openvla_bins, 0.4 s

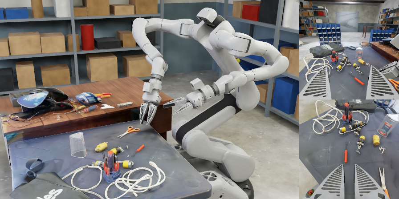R -25 122 1830, -24 95 -20, -90 -14 42, 29. L 101 56 1690, -90 41 -17, -32 -34 89, 119. Camera 864, 0 -94 -34

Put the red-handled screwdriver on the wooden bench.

124 162 115 128 128 128 62 128 128 128 128 128 128 253
